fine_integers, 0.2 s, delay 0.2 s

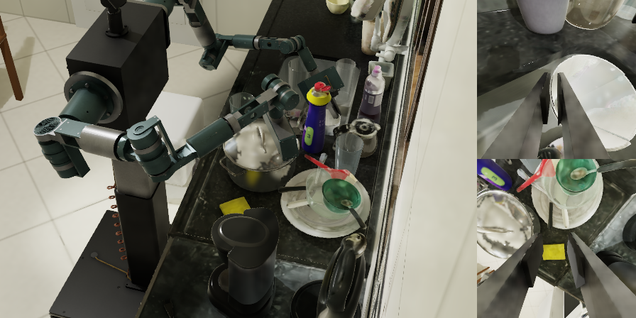R 577 -151 258, 11 20 -97, 55 -83 -11, 27. L 654 367 -4, 62 -46 -64, -55 -83 7, 7. Base. Head 0 52. Camera 821 -1441 1510, -20 69 -70, 96 28 0
57746,-15117,25828,-28445,-8492,-2528,2732,65447,36652,-372,25057,-7064,11399,656,0,0,0,0,9077

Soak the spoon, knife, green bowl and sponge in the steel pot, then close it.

57722,-15128,25840,-28438,-8492,-2543,2614,65398,36630,-715,25055,-7071,11388,103,-2,-1,2,-1,9061
